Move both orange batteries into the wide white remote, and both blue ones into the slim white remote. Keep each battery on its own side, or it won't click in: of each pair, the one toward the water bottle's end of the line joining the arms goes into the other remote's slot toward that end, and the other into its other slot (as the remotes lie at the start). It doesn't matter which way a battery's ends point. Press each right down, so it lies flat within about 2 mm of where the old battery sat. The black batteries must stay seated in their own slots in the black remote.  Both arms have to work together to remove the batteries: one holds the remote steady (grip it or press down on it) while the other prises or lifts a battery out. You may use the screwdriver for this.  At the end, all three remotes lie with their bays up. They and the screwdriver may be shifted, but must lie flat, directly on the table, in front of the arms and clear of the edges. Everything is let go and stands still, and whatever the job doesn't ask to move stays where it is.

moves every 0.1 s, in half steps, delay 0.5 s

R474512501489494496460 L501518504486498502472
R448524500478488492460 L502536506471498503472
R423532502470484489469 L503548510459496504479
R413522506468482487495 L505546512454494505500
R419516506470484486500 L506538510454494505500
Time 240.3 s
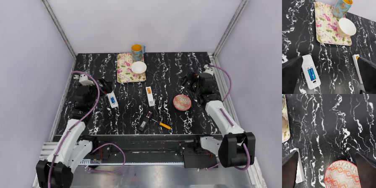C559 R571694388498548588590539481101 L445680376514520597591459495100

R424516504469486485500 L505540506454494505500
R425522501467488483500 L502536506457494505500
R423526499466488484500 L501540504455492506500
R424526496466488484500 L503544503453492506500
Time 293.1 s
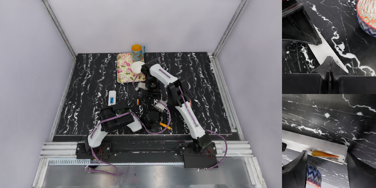C559 R530735384508595471499529596068 L531729364549521584585507448000

R485464531546540532500 L488542489491504518500
R480468535545540535500 L488542489491504518500
R477464541540532532500 L488542489491504518500
R477464541540530532500 L488542489491504518500
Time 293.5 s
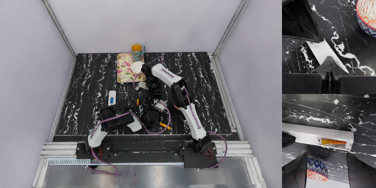C559 R531728381507598480503519598068 L532729364550521584585507448000

R478464542540530532500 L488542489491504518500
R484466534539530530500 L488542489491504518500
R484458540529570528500 L488542489491504518500
R480452548519608529500 L488542489491504518500
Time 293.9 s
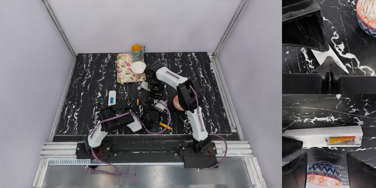C559 R531729377499600490518510598068 L532729364550521584585507448000

R480454548506642529460 L488542489491504518500
R485456544499658527460 L488542489491504518500
R482456541496666527462 L488542489491504518500
R480456541494670526488 L488542489491504518500
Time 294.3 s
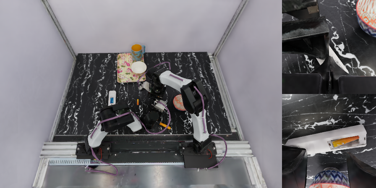C559 R531731375492600499530504595068 L532729364550521584585507448000

R480458541501626523493 L488542489491504518500
R484460537507582518500 L488542489491504518500
R486458536514542514500 L488542489491504518500
R490458537517522511500 L488542489491504518500
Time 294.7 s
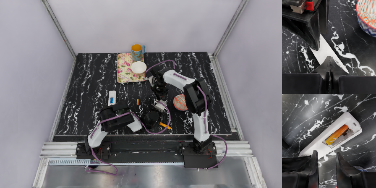C559 R531730376488599503579508561029 L532729364550521584585507448000

R491458536519512510500 L488542489491504518500
R493458535519508510500 L488542489491504518500
R495460531519504510500 L488542489491504518500
R496466527516502507500 L488542489491504518500
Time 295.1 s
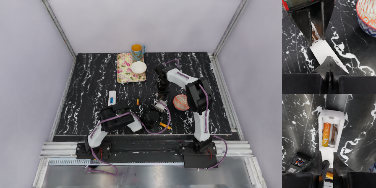C559 R530730377488599503599512507020 L532729364550521584585507448000

R499480517511500504500 L488542489491504518500
R502498506 L488542489493504516500
R504510499 L488542489491504518500
R504510499 L488542489491504518500
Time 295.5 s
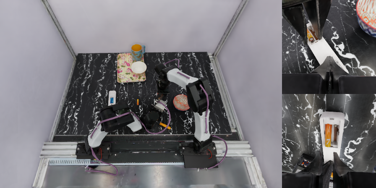C559 R529728379486599506599514501020 L532729364550521584585507448000

R505510496 L488542489491504518500
R505508496 L488542489493504516500
R505508496 L488542489493504516500
R503508497 L488542489491504518500
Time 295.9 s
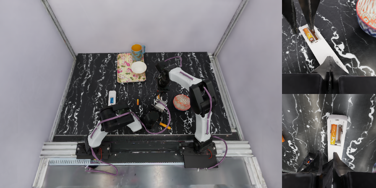C559 R528724382482598513598518501020 L532729364550521584585507448000

R503506497 L488542489491504518500
R502506499 L488542489491504518500
R502506499 L488542489493504516500
R502506499 L488542489491504518500
R502506499 L488542489491504518500
R502506499 L488542489493504516500
R502506499 L488542489493504516500
R502504499 L488542489491504518500
L488542489491504518500
L488542489493504516500
L488542489493504516500
R503512500 L488542489491504518500
R504522502 L488542489491504518500
R504526505 L488542489491504518500
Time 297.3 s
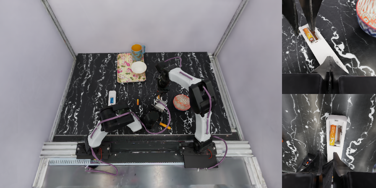C559 R528725381483598512598517501020 L532729364550521584585507448000

R501528507 L488542489491504518500
R498524510 L488542489491504518500
R495520510505498503500 L488542489491504518500
R495518510505498503500 L488542489491504518500
R495518510 L488542489491504518500
R495518510 L488542489491504518500
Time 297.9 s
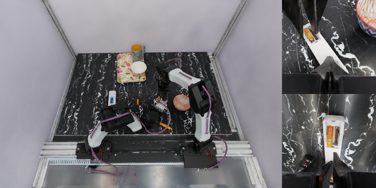C559 R529727381484598510599516501020 L532729364550521584585507448000

R495516510 L488542489493504516500
R495510510 L488542489493504516500
R496504508 L488542489491504518500
R495502507 L488542489491504518500
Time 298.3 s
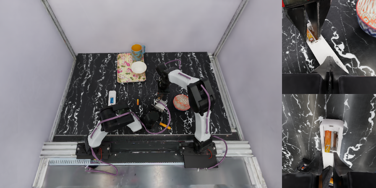C559 R529731381483598510599516502020 L532729364550521584585507448000

R497500505 L488542489491504518500
R495500504 L488542489491504518500
R495500504 L488542489493504516500
R497500503 L488542489493504516500
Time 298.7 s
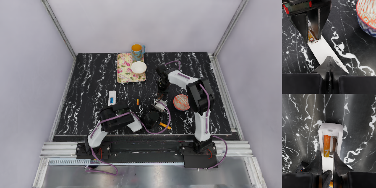C559 R529733381483598511599517502020 L532729364550521584585507448000

L488542489493504516500
L488542489491504518500
L488542489491504518500
R500500503502500499481 L488542489493504516500
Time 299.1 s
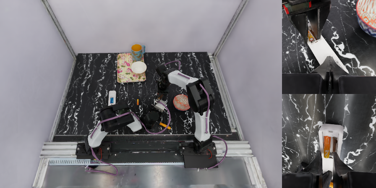C559 R529733381483598511599517502020 L532729364550521584585507448000

R500500503502500499481 L488542489493504516500
R504502502502500496488 L488542489491504518500
R504502502502502496491 L490542488491504518500
R504502502502502496491 L490542488491504518500
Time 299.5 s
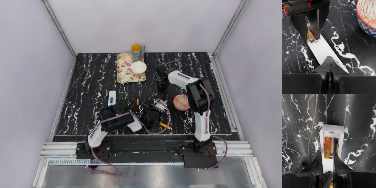C559 R529733382482598511598518502020 L532729364550521584585507448000

R505502503502502496491 L488542489491504518500
R507494502 L490542488491504518500
R507484502 L488542489491504518500
R507472502 L488542489491504518500
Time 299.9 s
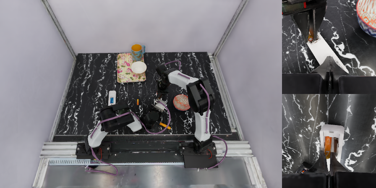C559 R528733382481597512598519502010 L532729364550521584585507448000

R507458502 L490542488491504518500
R507446502 L490542488491504518500
R506432500 L488542489491504518500
R497434500 L488542489491502518500
R494440500 L487542490491502518500
R492448499502498506491 L487542490491502518500
R492450499501498507491 L487542490491502518500
R487448500502498509491 L487542490491502518500
R486450502503498510491 L487542490491502518500
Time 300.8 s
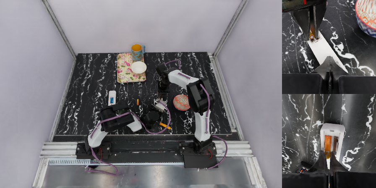C559 R530731382485598511599515501009 L532729364550521584585507448000

R487456500503498510491 L487542490491502518500
R490468498501500507492 L487542490491502518500
R492484496 L487542490491502518500
R493500495 L487542490491502518500
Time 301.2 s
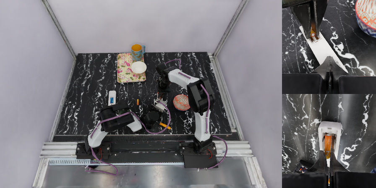C559 R531730382487599511599513501009 L532729364550521584585507448000

R498508494 L487542490491502518500
R499510496 L487542490491502518500
R499510498 L487542490491502518500
R502510499 L487542490491502518500
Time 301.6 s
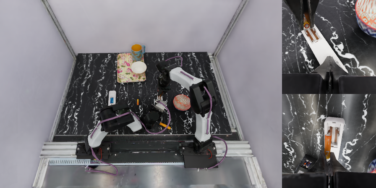C559 R530724383484598514599516502009 L532729364550521584585507448000

R502510499 L487542490491502518500
R502510499 L487542490491502518500
R502510499 L487542490491502518500
R502510499 L487542490491502518500
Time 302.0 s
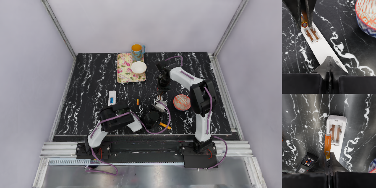C559 R529723382483598513599517502009 L532729364550521584585507448000

R502508499 L487542490491502518500
R502508499 L487542490491502518500
R502508499 L487542490491502518500
R502508499 L487542490493502516500
R500508500 L487542490491502518500
R500506500 L487542490491502518500
R501504502 L487542490491502518500
L487542490491502518500
L487542490491502518500
L487542490491502518500
L492512494496502508500
L497484497500500500500
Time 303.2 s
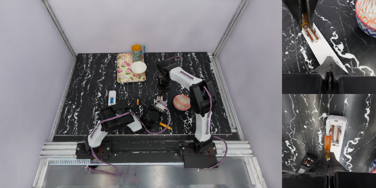C559 R529724382483598512599517501009 L532729364550521584585507448000

L485466479495494497500
L471448459488486495500
L461432441482480491500
L471430451487480488500
L469414461488474479540
L456412469486466475540
L450414475486466475540
L437414485487462472514
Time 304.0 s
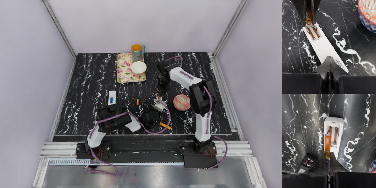C559 R529724382483598512599517501009 L529728362548526584586507449000

L423426499484460472510
L426444508485464476500
R482498494504500499492 L420452520485464476500
R465494490507500496492 L413458534486462478500
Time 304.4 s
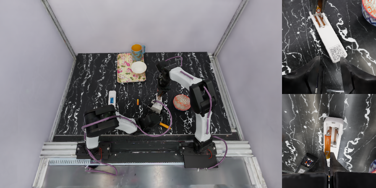C559 R529724382483598512599517501009 L523722355540534585590502457040

R454492486510500494492 L412462538486464478500
R442490484512500492492 L414458538486466475500
R437488485512502492492 L422456535487468472500
R443488491513504494492 L428458532487470472500
